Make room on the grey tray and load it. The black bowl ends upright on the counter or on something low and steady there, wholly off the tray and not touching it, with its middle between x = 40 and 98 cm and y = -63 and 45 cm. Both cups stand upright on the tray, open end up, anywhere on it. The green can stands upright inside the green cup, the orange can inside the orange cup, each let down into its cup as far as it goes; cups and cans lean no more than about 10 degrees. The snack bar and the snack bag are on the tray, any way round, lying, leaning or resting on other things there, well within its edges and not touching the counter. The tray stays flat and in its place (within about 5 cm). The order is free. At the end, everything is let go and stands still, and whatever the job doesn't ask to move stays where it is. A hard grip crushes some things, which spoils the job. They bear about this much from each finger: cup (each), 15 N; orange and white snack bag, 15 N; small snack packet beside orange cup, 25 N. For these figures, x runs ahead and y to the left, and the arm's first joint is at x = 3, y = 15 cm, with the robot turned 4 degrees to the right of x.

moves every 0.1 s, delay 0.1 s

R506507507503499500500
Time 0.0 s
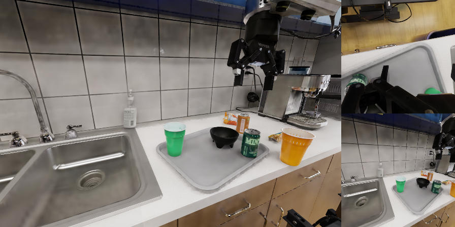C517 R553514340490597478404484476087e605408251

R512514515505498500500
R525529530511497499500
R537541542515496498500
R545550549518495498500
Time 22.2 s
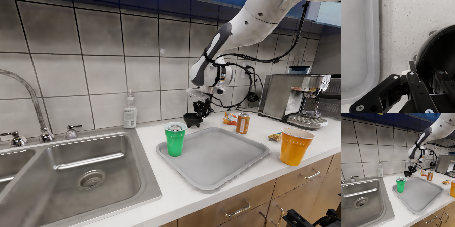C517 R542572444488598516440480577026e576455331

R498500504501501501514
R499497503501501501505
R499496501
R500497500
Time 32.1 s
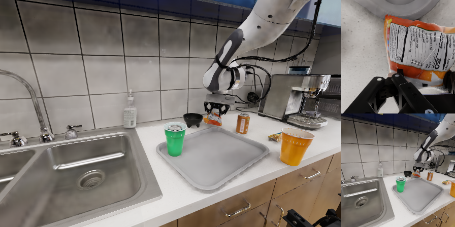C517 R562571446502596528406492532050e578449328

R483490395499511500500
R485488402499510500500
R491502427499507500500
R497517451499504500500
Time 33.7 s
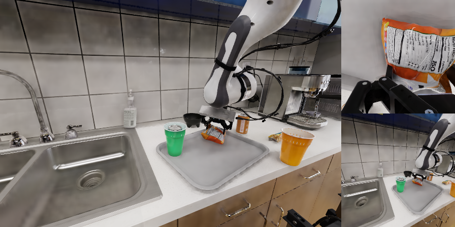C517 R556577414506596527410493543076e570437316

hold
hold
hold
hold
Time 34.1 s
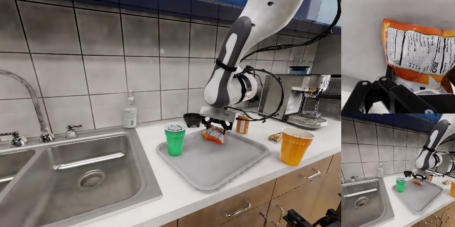C517 R557578414506596527410493543076e570437316

hold
R499486497
R499474493
R504454487500501500500
R511438479499502500500
R537440472497506500500
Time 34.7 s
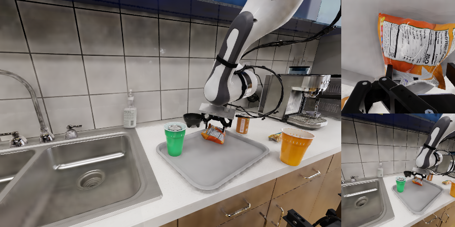C517 R556570416505595529410492543076e572433313

R560448467496509500500
R582461465495512500486
R592471465494514500486
R595476467494517501489
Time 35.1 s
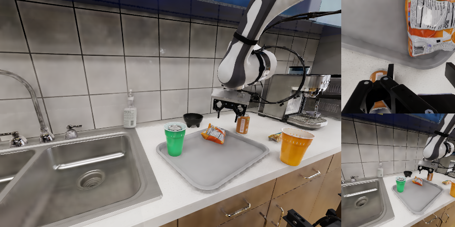C517 R576558411508596528416492553064e580424306

R594478470493520501500
R588484477492527502500
R582490483491533503500
R576505495492535503500
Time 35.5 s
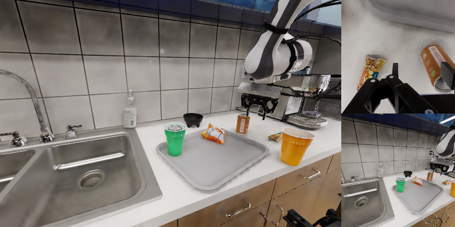C517 R606553406514597520432495573062e589420304

R572517507493534503500
R558524515494527503500
R546528518495521502500
R525522515496513501500
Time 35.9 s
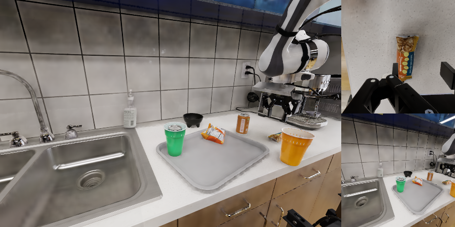C517 R628557407517598511456497590062e592423309

R507514511496507501500
R495506507497504502500
R491501504498503503500
R492499502498502503500
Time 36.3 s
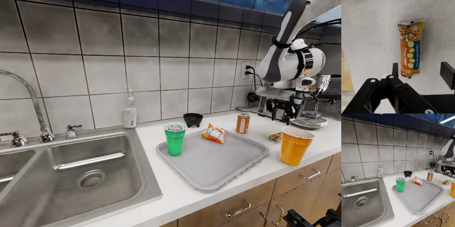C517 R631561410519598509460499592062e591428314

R493498500498502503500
R495499500498501503500
R496500500
R498500500
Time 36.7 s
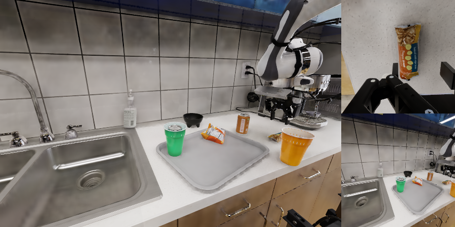C517 R630560410516598507463499593062e591428314

hold
hold
hold
hold
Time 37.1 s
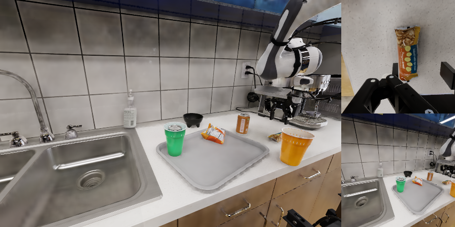C517 R629561410515599507462500592062e591428315

hold
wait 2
R504508501
R508517502500499499500
R513529503500497499500
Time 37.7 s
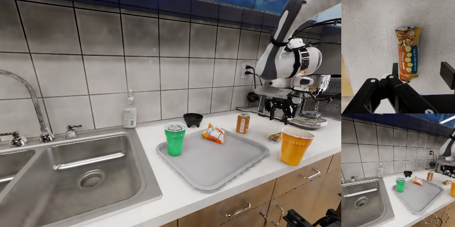C517 R630562409515599506461500592062e591429316

R518538506501496499500
R520542509502496499500
R519543509502496499500
R514535509502497499500
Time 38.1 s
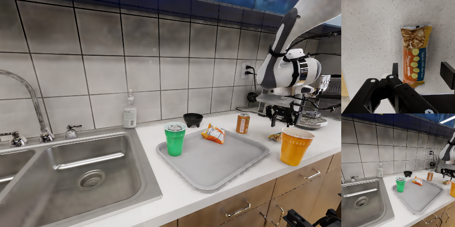C517 R634573409515599505458502591062e592434321

R509527509503498499500
R505515509503499499500
R502506508503500500500
R501501507503500500473
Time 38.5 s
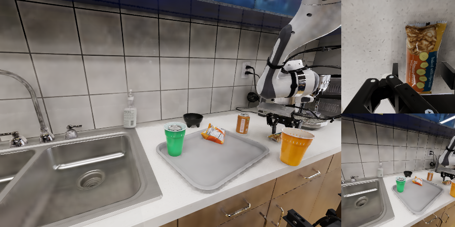C517 R636580410516599505457503590062e593439325

R501499506503500500473
R501499504503500500476
R501499503503500500485
R501500502502500500495
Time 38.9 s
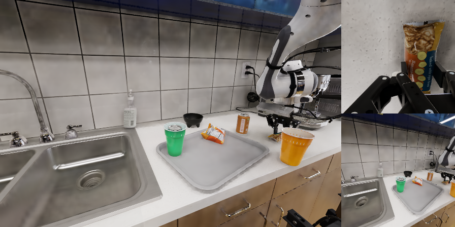C517 R636579411516598506457501590035e593439326

hold
R501487499
R500474499
R499462498
